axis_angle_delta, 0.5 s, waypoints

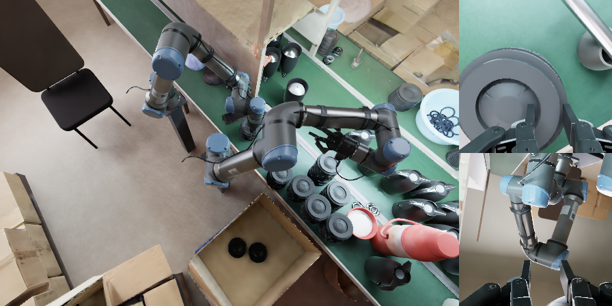R 301 -522 487, -27 96 -8, -93 -29 -22, 32. L 251 -244 98, 1 2 -100, -58 -81 -2, 30. Camera -242 -622 1361, 23 27 -94, 76 -65 0

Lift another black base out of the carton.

right rotation: 0.67 0.64 0.39 0.1; gripper: 3.1
left position: 0.0 0.1 6.1; gripper: 3.1
